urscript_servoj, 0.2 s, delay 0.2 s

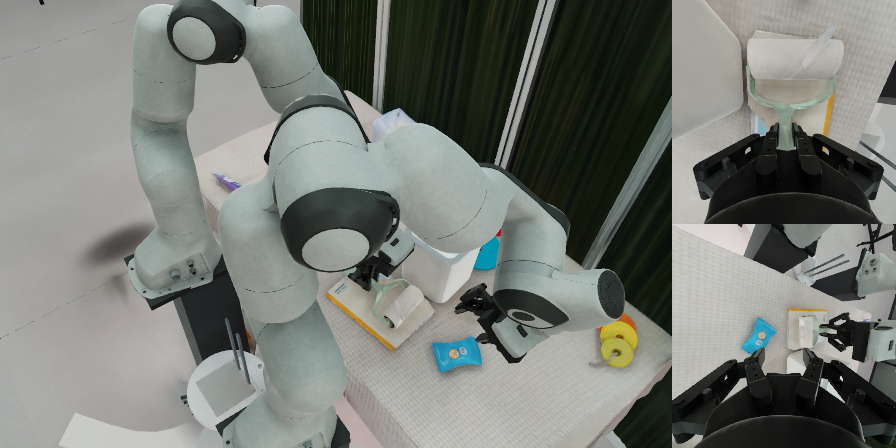R joints -11 -5 -16 -147 27 117 79, 347 -329 159, -11 53 -84, -16 82 54, 60. L joints -14 13 -30 -149 25 160 -37, 298 -75 47, 4 0 -100, -97 -25 -4, 19. Camera -205 -661 1092, 38 55 -74, 83 -56 1
servoj([-0.1971, -0.0959, -0.2771, -2.5700, 0.4705, 2.0452, 1.3787]) # right
rq_move(75) # right
servoj([-0.2408, 0.2351, -0.5212, -2.5932, 0.4435, 2.7948, -0.6388]) # left
rq_move(197) # left

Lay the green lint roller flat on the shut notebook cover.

rq_move(76) # right
servoj([-0.2771, 0.2677, -0.4740, -2.5845, 0.5112, 2.8174, -0.6933]) # left
rq_move(241) # left
